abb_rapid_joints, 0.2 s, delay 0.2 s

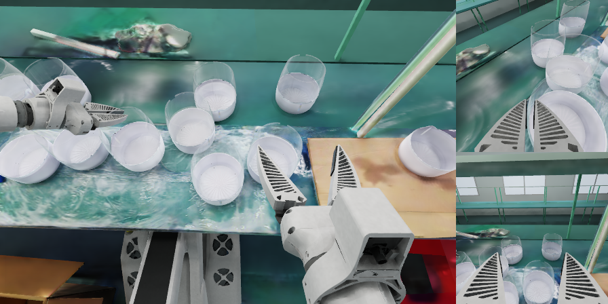R joints -122 -8 139 -167 139 -69 -2, 122 -343 413, 94 -2 -35, -2 -100 -2, 119. L joints 20 75 49 -132 -81 55 4, 397 102 170, 51 -47 -72, -76 -64 -12, 13. Base. Camera -46 -223 747, 46 -1 -89, -3 -100 -1
T_ROB_R: MoveAbsJ [-121.7,-7.7,138.6,-166.8,139.1,-68.8,-1.6], vmax, fine, tool0;
T_ROB_R: g_MoveTo 118.7;
T_ROB_L: MoveAbsJ [19.5,74.8,49.0,-132.2,-80.9,55.1,4.3], vmax, fine, tool0;
T_ROB_L: g_MoveTo 13.5;
Set_base [0.0,0.0,0.0];

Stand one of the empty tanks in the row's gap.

T_ROB_L: MoveAbsJ [22.9,74.2,47.4,-132.3,-79.5,55.2,4.2], vmax, fine, tool0;
T_ROB_L: g_MoveTo 0.0;
Set_base [0.0,-0.1,0.0];
